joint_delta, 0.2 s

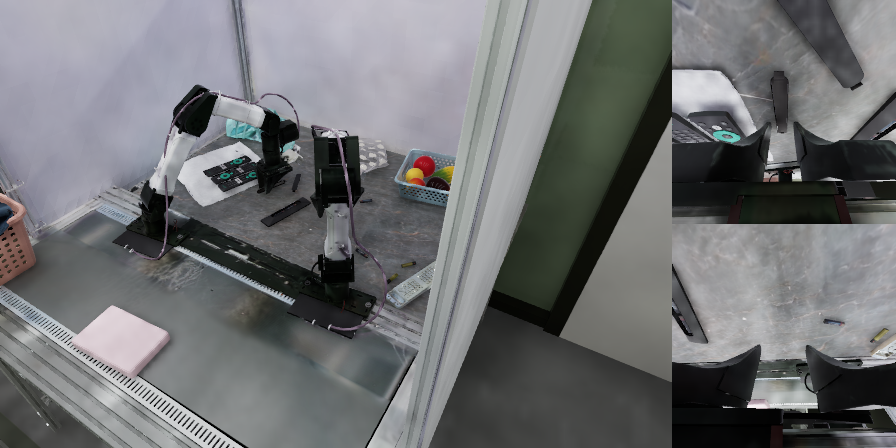R joints 29 81 58 -59 5 37, 205 -192 91, 17 -3 -99, -17 -99 0, 69. L joints -28 127 96 -59 0 1, 342 132 13, 0 -1 -100, -48 -88 0, 38. Camera -712 -644 902, 70 33 -64, 43 -90 0

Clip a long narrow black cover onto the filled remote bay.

R500500500500500500501 L500500493504497495462
